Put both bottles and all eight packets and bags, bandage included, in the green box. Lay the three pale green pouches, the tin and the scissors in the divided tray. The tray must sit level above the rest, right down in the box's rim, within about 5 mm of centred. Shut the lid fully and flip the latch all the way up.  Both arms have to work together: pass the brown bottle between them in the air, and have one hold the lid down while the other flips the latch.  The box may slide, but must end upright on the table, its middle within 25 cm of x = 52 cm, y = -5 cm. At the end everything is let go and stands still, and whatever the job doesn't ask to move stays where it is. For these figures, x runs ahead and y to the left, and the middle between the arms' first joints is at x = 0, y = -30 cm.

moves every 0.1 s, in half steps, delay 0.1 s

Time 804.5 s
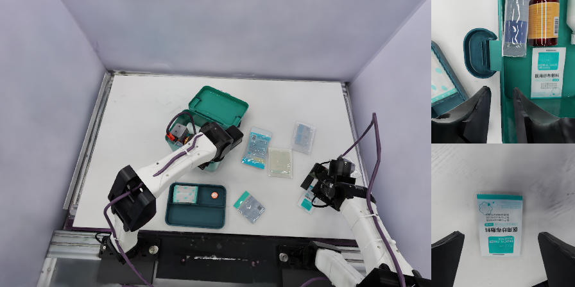C567 R596707287525592530580498440081 L484688316451581531549497587027

R507532520 L457394488517498487516
R507524522506496500500 L421378479515496483516
R507518522506496498500 L378430461505494486518
R505518520506496498500 L349494453493492490507
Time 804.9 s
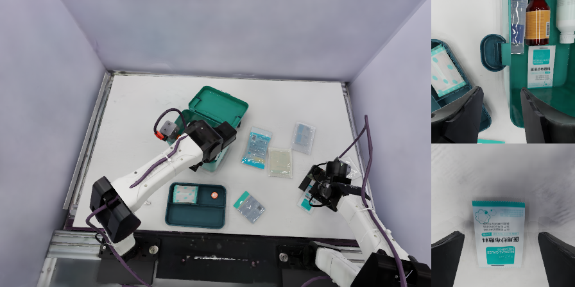C567 R596712287524593529580498440081 L478674312457583535549488587044

R505516516506498498500 L349564451484494493505
R503514514506498498500 L372596463485498489500
R503508514504498498495 L388606474489500485500
R503506514504498498495 L395604482493502482500
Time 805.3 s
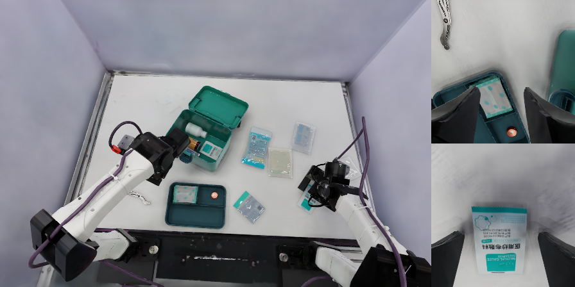C567 R596714288524593530580498440080 L447683299457588520542500591049

R505504514504498498495 L397596488497502482500
R505502514504498498491 L397594490499504484500
R505502512504498498495 L406582495503506488500
R503502510502498498491 L414570501506510492500
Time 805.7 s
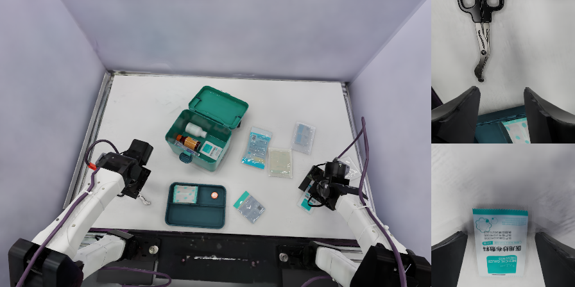C567 R596714288524592530580499440072 L430696291462592511537504593049

R503502510502498498491 L437548514508512494500
R502502506502498500495 L453536521510512497500
R504502502500498498491 L471522526510510499500
R502502500500500498491 L481516525510508499500
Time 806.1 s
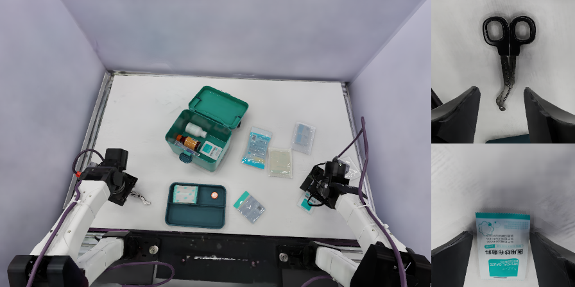C567 R596714290524592532581499441062 L420703287466594509538505592049

R502502500500500500495 L487510525510504501500
R500502498498500500491 L489508525510502501500
R502502496498502500495 L491506521510500501500
R500502496498500500495 L493506520508498502500
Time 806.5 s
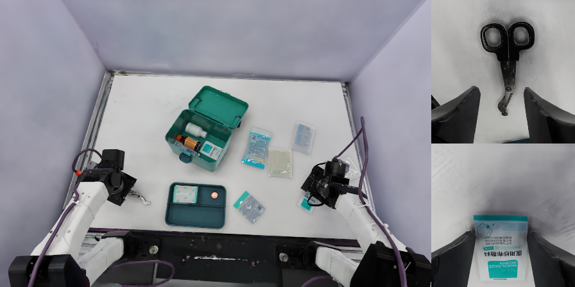C567 R597714290524592532581499442056 L419704288467594511542504591049

R500502496498500500495 L493506520508498502500
R500502496498500500506 L493506520508496504500
R500502496 L493506520508496504500
L495506516506496502500
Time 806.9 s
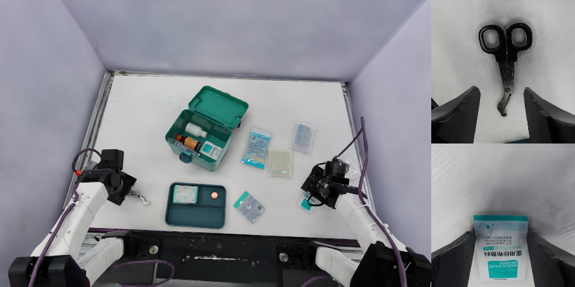C567 R597714290524592532581499442055 L419704288467594513543502590049

L495504510
L494504506
R500502496 L496502502
hold
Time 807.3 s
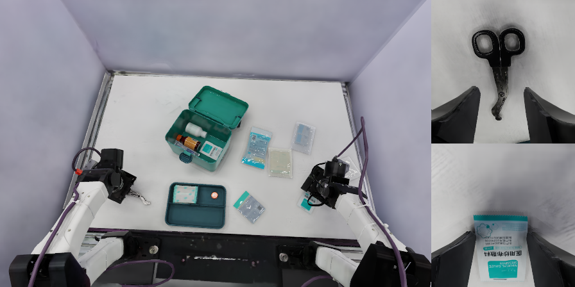C567 R597714290524592532581499442055 L418705290467593515542500591049

hold
hold
hold
hold
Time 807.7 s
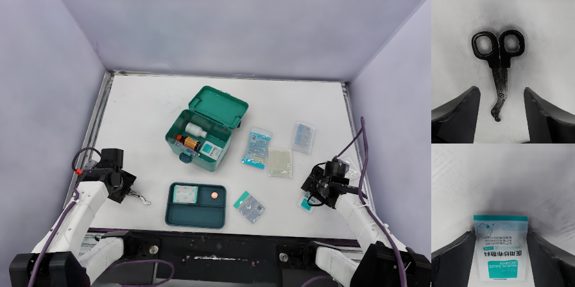C567 R597714290524592532581499442055 L418705290467593515541500591049

hold
R500460496 L498516498
R500418496 L496532500
R500362498 L496542502
R500316504 L496540508
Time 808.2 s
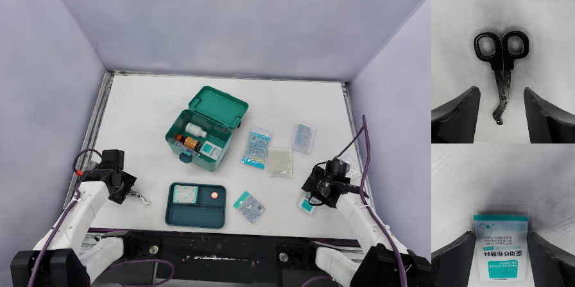C567 R597711290524592531581498442055 L418708289466593513541502591049

R494300496 L497528516506502502500
R485308477492500502500 L497522518508502502500
R447342477488484503500 L497518516506502502500
R413368485488470501500 L499516512
